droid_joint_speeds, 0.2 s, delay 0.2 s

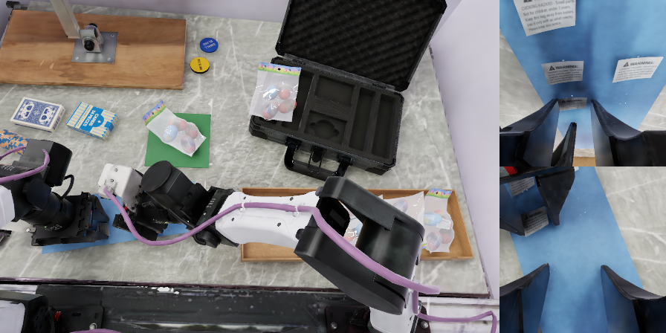R joints 62 119 66 19 -14 -9, 208 172 20, 15 82 -55, 98 -18 0, 53. L joints -7 75 33 -48 4 -101, 178 238 13, 0 -7 -100, 100 7 0, 33. Camera 13 4 707, 41 -9 -91, 0 -100 9

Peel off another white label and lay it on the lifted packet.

[0.00, 0.00, 0.00, 0.00, 0.00, 0.00, 0.40, 0.02, -0.03, 0.04, -0.09, 0.01, 0.02, 0.79]
